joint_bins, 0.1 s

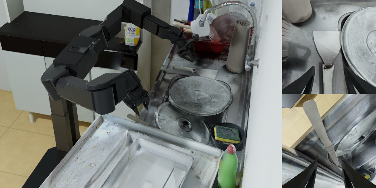R joints -114 35 110 -121 -57 47 53, 452 -102 93, 30 13 -94, 59 75 30, 45. L joints 105 -78 -112 104 95 21 -39, 589 432 89, 67 -5 -74, -7 -100 0, 53. Torso joints 100. Base. Camera 833 -1435 1181, -23 78 -58, 96 28 0

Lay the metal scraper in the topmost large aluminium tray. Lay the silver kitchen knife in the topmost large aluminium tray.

128 128 128 128 128 128 128 116 128 128 128 128 128 128 128 137 128 128 128 128
